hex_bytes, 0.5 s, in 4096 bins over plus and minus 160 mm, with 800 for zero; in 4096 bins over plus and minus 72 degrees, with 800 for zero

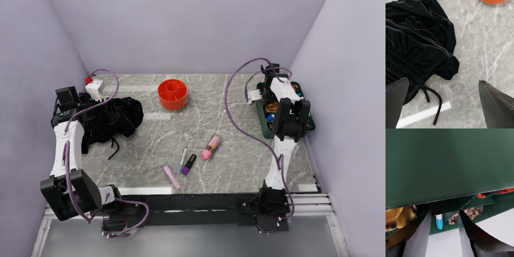R 439 879 704, 26 92 30, -26 -24 94, 36. L -331 739 502, 32 60 74, 94 -12 -31, 86. Camera 956, 2 86 50, 100 -2 0

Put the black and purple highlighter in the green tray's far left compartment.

9AD77452080E88176C952800800800800800800000
